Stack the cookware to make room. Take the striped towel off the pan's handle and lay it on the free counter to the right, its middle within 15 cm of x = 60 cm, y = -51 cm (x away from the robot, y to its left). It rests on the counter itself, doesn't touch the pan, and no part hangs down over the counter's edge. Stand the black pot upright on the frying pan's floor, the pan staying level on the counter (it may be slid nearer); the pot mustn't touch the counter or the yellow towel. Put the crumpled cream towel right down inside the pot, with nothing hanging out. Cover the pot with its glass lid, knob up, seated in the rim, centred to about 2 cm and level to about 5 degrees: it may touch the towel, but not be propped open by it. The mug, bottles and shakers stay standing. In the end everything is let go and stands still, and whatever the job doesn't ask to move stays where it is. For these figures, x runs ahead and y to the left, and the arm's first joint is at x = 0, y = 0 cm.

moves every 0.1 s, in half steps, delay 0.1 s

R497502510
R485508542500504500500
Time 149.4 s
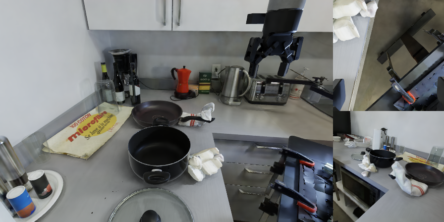C527 R573528363502600498599498517085

R468520585500510500500
R454536627500516500500
R447556660502520501500
R445580681502522501500
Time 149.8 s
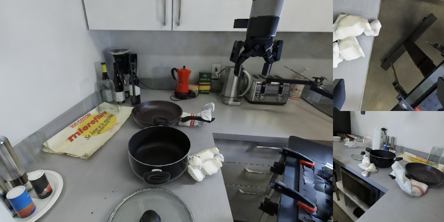C527 R564535387501600499600499507085

R448602694502524501500
R455622694500524500500
R464636683500524500500
R474640661500522500500
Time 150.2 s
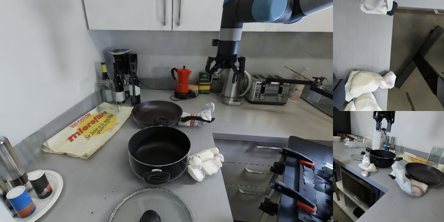C527 R556556422501600500600499492085

R484632633502518501500
R493608599502514501500
R497572559499508502500
R500534526
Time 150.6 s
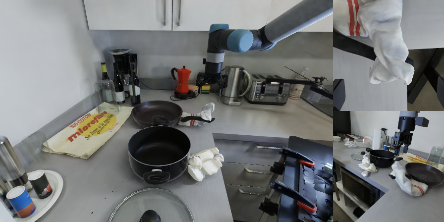C527 R555573438500600500599500484085

R501510506
R501504498
R501504498
R501504498
R501504498
R500504497
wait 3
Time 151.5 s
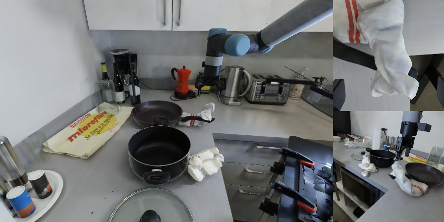C527 R555574439500600500599500484085

hold
R501540498
R506612492
R510640488
R509594489
R502528497
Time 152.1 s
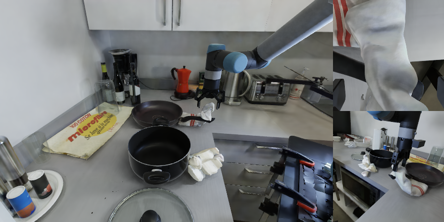C527 R556593437500600499599500484085

hold
hold
hold
R500498500501500498460
R500498500501500498460
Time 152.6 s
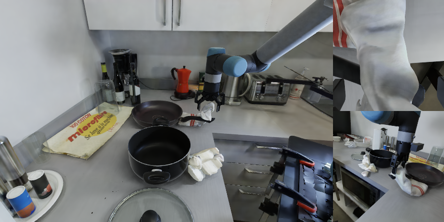C527 R556593437500600499599500484084

R500498500500500500460
R499498502500500500460
R499498502500500500460
R500498503501500498460
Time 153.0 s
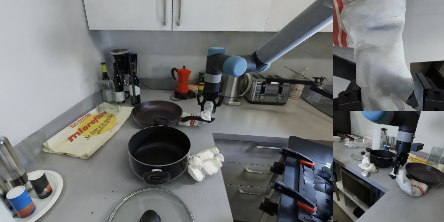C527 R556593437500600499599500484032

R502500501500500500468
R500500500500500500473
R500500500502500501476
R500500500500500500476
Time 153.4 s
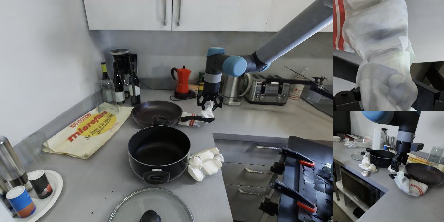C527 R556593437500600500599500484024

R500500500500500500476
hold
hold
hold
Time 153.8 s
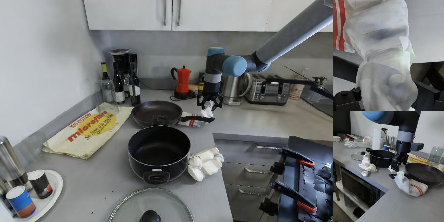C527 R556593437500600500599500484024

hold
R505468507
R510434513
R526404538
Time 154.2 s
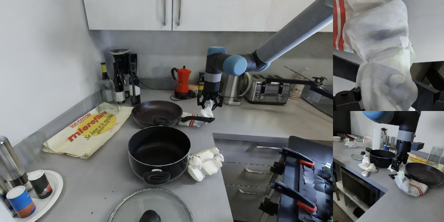C527 R557589438500600499599500484024

R539398557
R553406581
R558416590502500501479
R561424597502500501481
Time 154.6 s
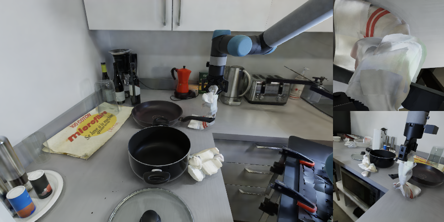C527 R565572450500600499599500484017

R563426597500500500483
R563428597500500500492
R563430597
R557438586
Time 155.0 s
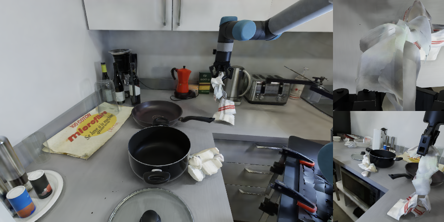C527 R576559467500600500599500484000

R550446576
R529470544
R514488521
hold
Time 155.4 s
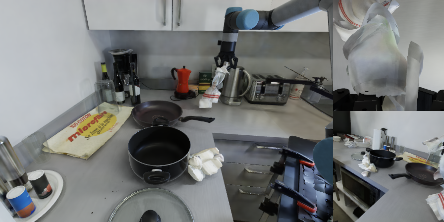C527 R582552476500600500599500484000

hold
hold
hold
hold
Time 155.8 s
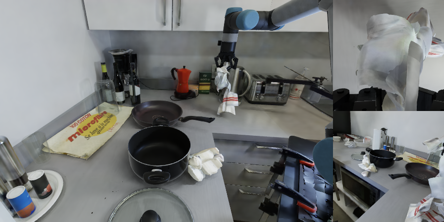C527 R582552477500600500599500484000

hold
R502512507
R506544525506500499500
R511592547511500499500
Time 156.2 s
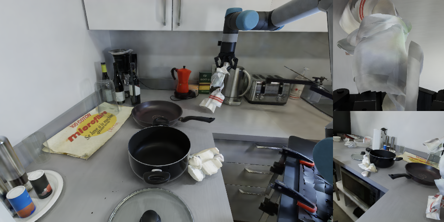C527 R582555478500600500599500484000

R518636563515500497500
R526664567515500497500
R529676559518500497500
R531670545518500497500
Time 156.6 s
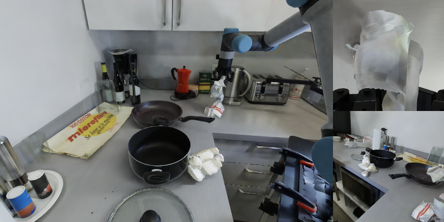C527 R586581490501599511599500484000

R530654529517500495500
R527622517512500497500
R518580507507500498500
R510538500
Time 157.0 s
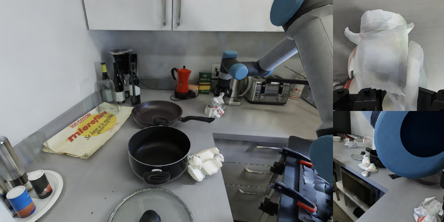C527 R591604495503598520599500484000

R502514497
R501504496
R500504497
R500502497
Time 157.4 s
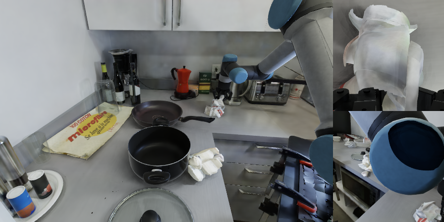C527 R591605495503598520599500484000

hold
hold
hold
hold
R500500500500500500540
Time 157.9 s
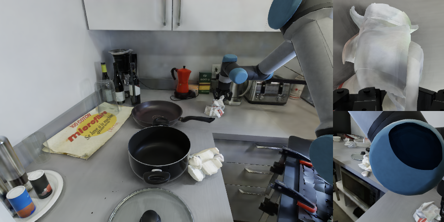C527 R591605495503598520599500484000

R500500500500502500540
R500500500500502500540
R500500500500500500540
R500500500500500500540
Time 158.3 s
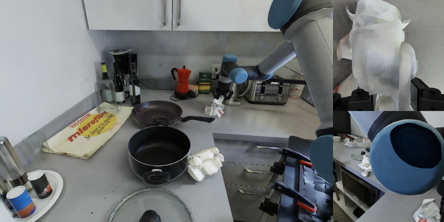C527 R591605495504598520599500483041

R500500500500500500529
R500500500500500500516
hold
hold
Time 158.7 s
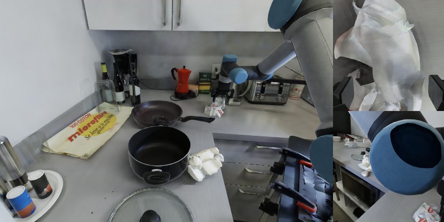C527 R591605495504598520599500484070

hold
hold
hold
hold
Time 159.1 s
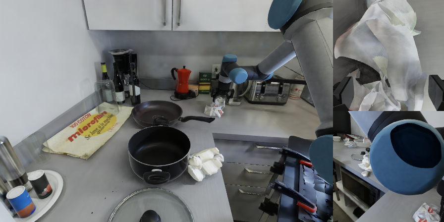C527 R591605495504598520599500484070

hold
hold
R499466489
R496432479
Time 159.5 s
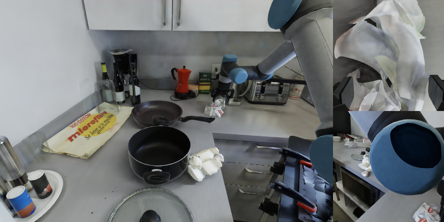C527 R591605494504598520599500484070

R489394463502500501489
R481384454502500501489
R474392449500500500473
R470406451500500500483
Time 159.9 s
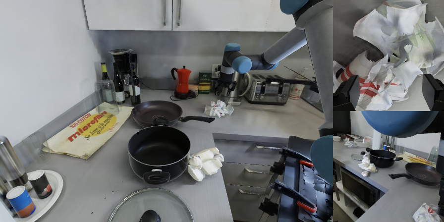C527 R588586487503598520599500484058

R481446469500500500484
R491474485
hold
hold
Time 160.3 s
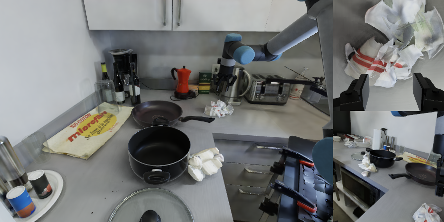C527 R586579483503598520599500484042

hold
hold
R482500488
R432504448498500503500
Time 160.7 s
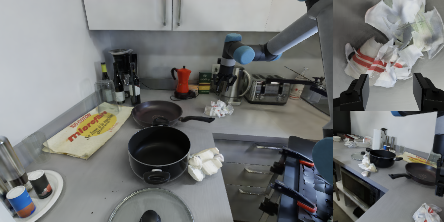C527 R585579482503598520599500484042

R367510388493500505500
R313516325489498507500
R288520269487496507500
R359512336492498504500
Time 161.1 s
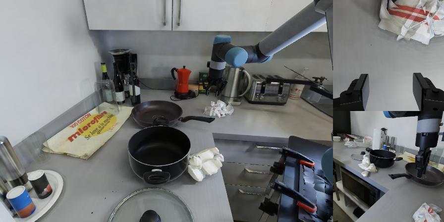C527 R556582455500599514599503485042

R369514308490498503500
R376518270489498501500
R393518294489498501500
R419516297490498500500
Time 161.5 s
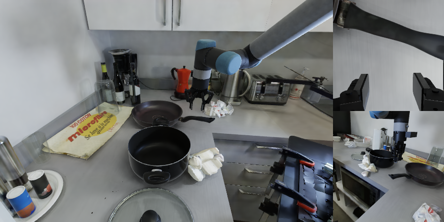C527 R533585416498600507599503486042

R439518288490498500500
R437522230487498497500
R468516290491498498500
R487510369494500498500
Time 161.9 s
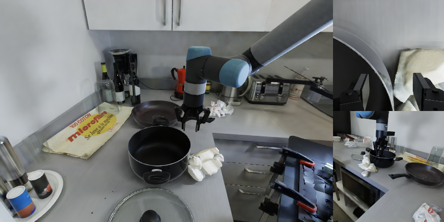C527 R524589375500600501599500487042

R496506441
R498500486
hold
hold
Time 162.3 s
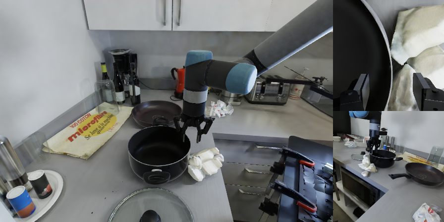C527 R524589371500600500599500487042

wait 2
R499532502
R503588502
R507612501
R508576499
R504526498
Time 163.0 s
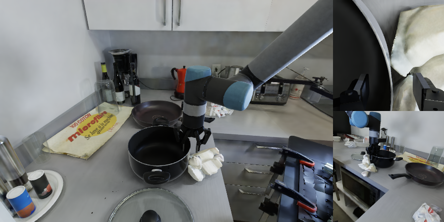C527 R525603371500600500599500487042

hold
hold
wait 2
R500502500500500500460
R500502500500500500460
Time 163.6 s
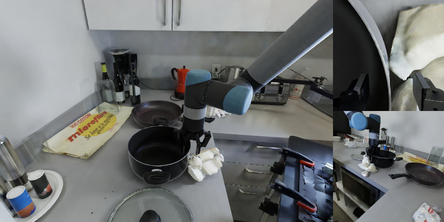C527 R525604371500600500599500487041

R500500500500500500460
R500500500500500500475
R500500500500500500490
hold
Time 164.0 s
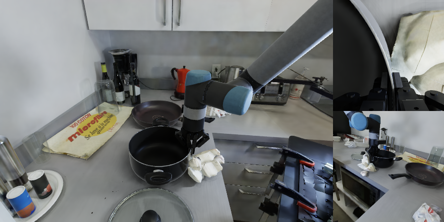C527 R525604371500600500599500487004

hold
hold
hold
hold
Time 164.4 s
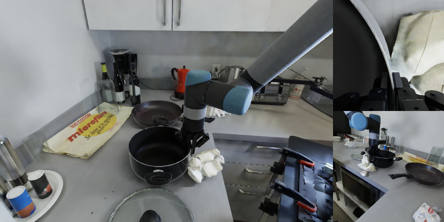C527 R525604371500600500599500487004

hold
hold
R499472504
R499442507
